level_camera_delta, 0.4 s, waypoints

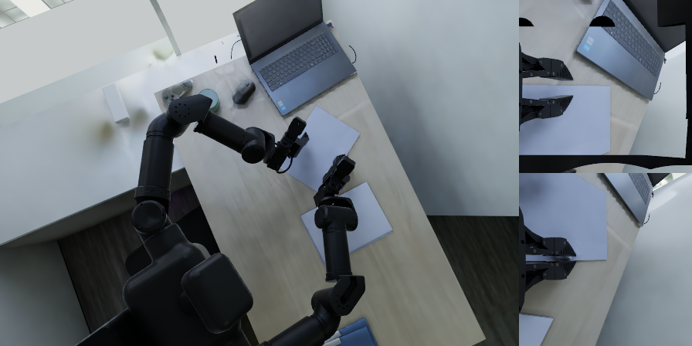R 330 1342 203, 38 70 60, 84 1 -55, 8. L 155 1321 303, 31 82 48, 84 0 -55, 31. Camera 1375, 0 99 11, 100 0 0

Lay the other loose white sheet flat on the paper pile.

R497510499499499499492 L503508499500500500501
